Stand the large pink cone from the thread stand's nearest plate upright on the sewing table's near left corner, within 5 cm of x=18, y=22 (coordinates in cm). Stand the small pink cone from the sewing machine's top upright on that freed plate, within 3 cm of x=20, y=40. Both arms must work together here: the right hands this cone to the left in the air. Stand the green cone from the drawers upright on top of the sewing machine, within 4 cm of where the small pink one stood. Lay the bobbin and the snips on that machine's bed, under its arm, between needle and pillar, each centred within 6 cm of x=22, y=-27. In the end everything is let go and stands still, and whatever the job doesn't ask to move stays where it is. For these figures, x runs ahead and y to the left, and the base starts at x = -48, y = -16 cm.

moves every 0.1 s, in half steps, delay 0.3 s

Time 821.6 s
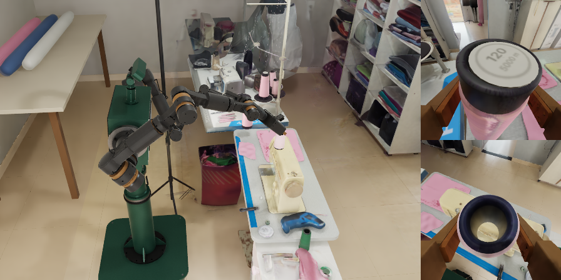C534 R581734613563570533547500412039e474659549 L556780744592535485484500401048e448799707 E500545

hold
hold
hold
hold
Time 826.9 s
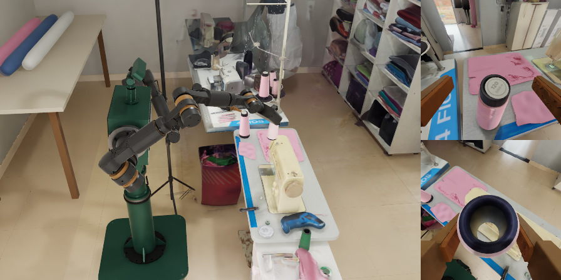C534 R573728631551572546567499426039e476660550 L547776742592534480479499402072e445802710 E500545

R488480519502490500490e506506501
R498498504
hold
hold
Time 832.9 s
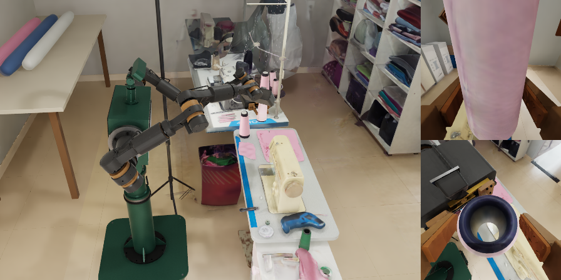C534 R562717647536570561586500450057e480663549 L562728644517510402401500483044e482758713 E500545

R493482485
R493482485
R492480483
R491482485
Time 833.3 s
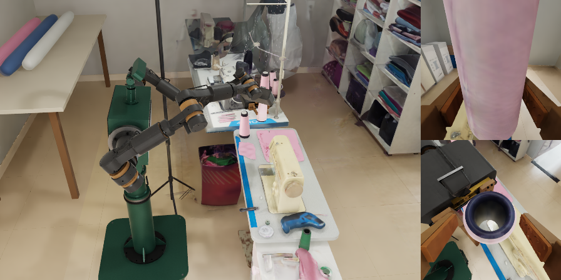C534 R561715646536570561587500450057e479662548 L562728644517510402401500483044e482758713 E500545

R491482485
R490480483
R491480485
R497490492
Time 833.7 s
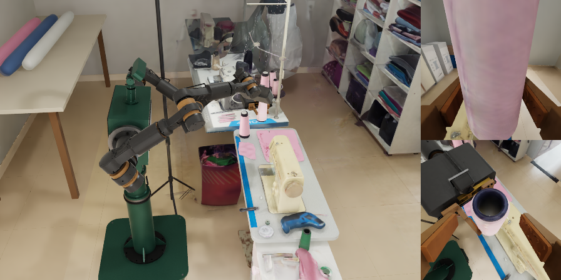C534 R559712643536570561587500450057e477660545 L562728644517510402401500483044e482758713 E500545

hold
hold
hold
L511500515498494500490e498504502
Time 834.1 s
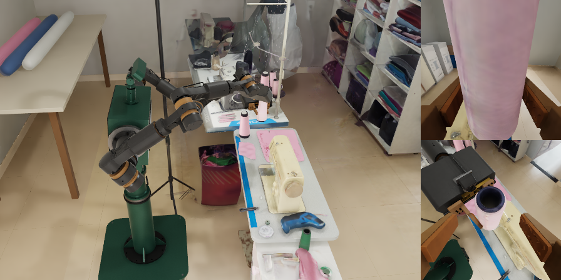C534 R558709641536570561587500450057e475658543 L562728644517510402401500483044e482758713 E500545

L539500558494480495490e492522503
L573506622489458493490e482542504
L592520692484436494490e471562505
L590546760484420496490e461574504
L564576822488408499490e453578504
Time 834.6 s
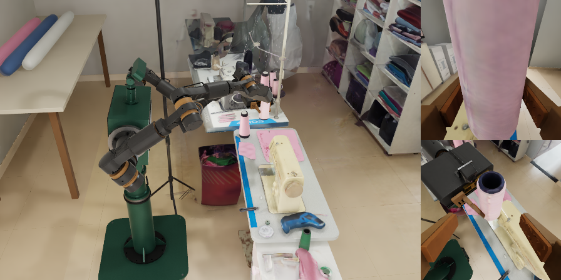C534 R558709640536570561586500450057e475658543 L568728652528507404404501472044e480761713 E500545

L525554699494444501490e472546503
L492570712497442506490e468546501
L452606817499412510490e452560497
L455580715499442508490e466542499
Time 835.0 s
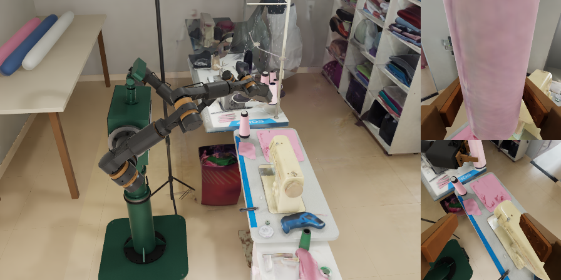C534 R558709641536570561587500450057e475658543 L584738706575498434434499425044e473775714 E500545

L426576688501448508490e468536499
L379594741505430513490e458544496
L364594720507434515490e460540498
L408552624505462511490e476522498
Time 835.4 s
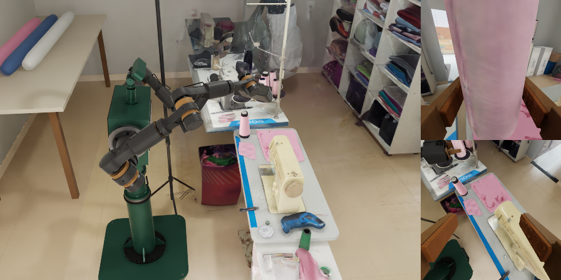C534 R558709641535570562587500450057e476658543 L576754755597502476476496403044e465784715 E500545

L464520543502486504490e492508499
L495502506
L500500500
hold
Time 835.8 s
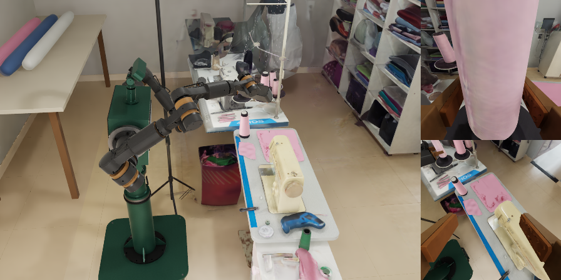C534 R558709641535570562587500450057e475658543 L554769791599511513513500401044e459790714 E500545

hold
R516508484500504500500e507504491
R556538439502514500500e524516464
R602580382504526502500e545534430
R631628322504536504500e558554399
R633670276503542506500e561572377
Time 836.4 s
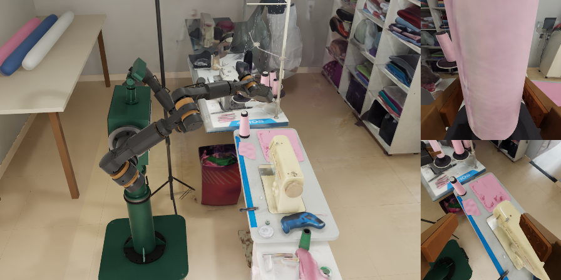C534 R561710638537570561585500448057e477659540 L554769792598511514514500401044e459791714 E500545

R610704244501546508500e552586363
R554626343499528506500e526554418
R531634338497526508500e516556417
R524682277493536505500e511580387
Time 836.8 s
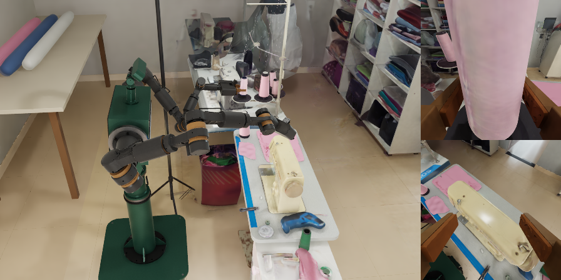C534 R588739599551570550568503427057e487670521 L554769792598511514514500401044e459791714 E500545

R505636342495526506500e506556422
R484620364497520506500e497550431
R472638331494526503500e488560416
R460638333493526507500e485558422
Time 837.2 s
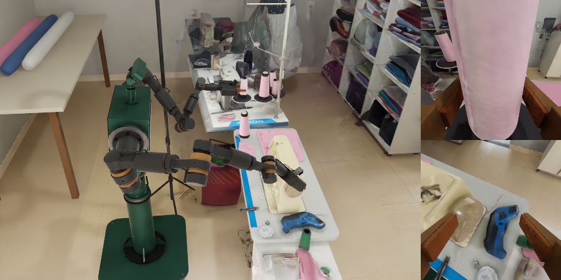C534 R595771559558573535550502413057e492685499 L554769791598511513513500401044e459791713 E500545

R469578406495514506500e488534455
R485532464e496512483
R499506494
hold
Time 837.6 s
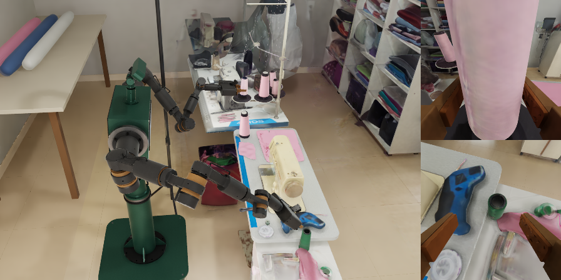C534 R590795529561576523535500406057e490694486 L554769791599511513513500401044e459791713 E500545

hold
hold
R508508505500500500515 L500504500
R514518505500500500515 L500508500
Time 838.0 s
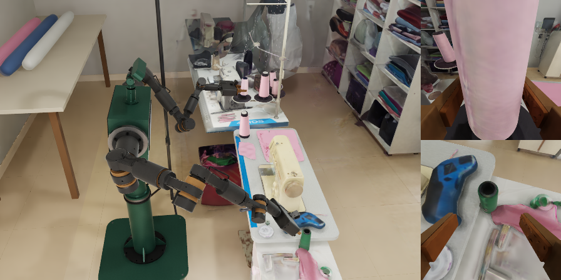C534 R588797526561577522534500406057e489696484 L555769790599511513513500401044e459791713 E500545

R515524507500500500507 L500508500
R514518505 L500506500
R514518505 L500506500
R515522507 L500508500
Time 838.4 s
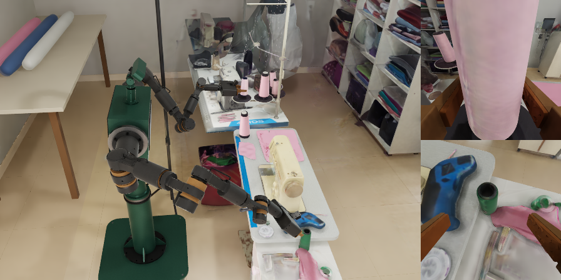C534 R590799527561576521534500406072e490698485 L555769790599511513513500401044e459791713 E500545

R515524507 L500508500
R512518505 L500506500
R514518505 L500506500
R515520507 L498506500
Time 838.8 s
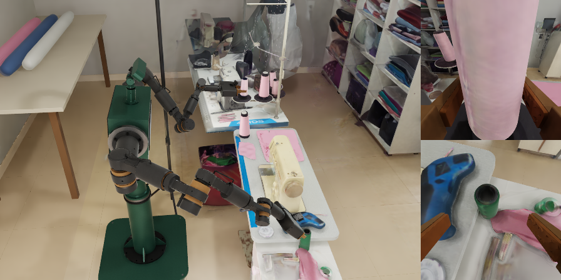C534 R594803528561576521533500406072e493702486 L555770791599510513513500401044e459791713 E500545

R513520507 L498506500
R512518505 L500508500
R512518505 L500506500
R512516505 L500506500
